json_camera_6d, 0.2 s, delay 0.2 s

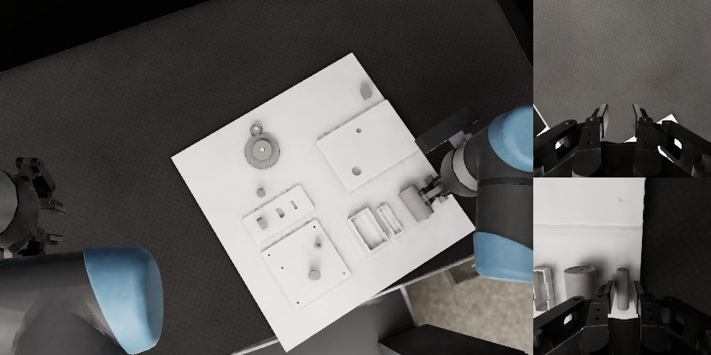R 292 15 815, 0 21 98, 84 -53 11, 23. L -273 57 610, 0 21 98, 6 -98 21, 28. Camera 833, 0 -21 -98
{"right": {"position": [0.292, 0.015, 0.815], "rotation": [-0.538, -0.825, 0.174, 0.843, -0.526, 0.113], "gripper": 0.023}, "left": {"position": [-0.273, 0.057, 0.610], "rotation": [-0.998, -0.056, 0.014, 0.058, -0.977, 0.207], "gripper": 0.028}}

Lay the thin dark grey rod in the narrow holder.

{"right": {"position": [0.292, 0.016, 0.816], "rotation": [-0.539, -0.824, 0.175, 0.842, -0.527, 0.114], "gripper": 0.000}, "left": {"position": [-0.273, 0.057, 0.610], "rotation": [-0.998, -0.056, 0.015, 0.058, -0.977, 0.207], "gripper": 0.028}}
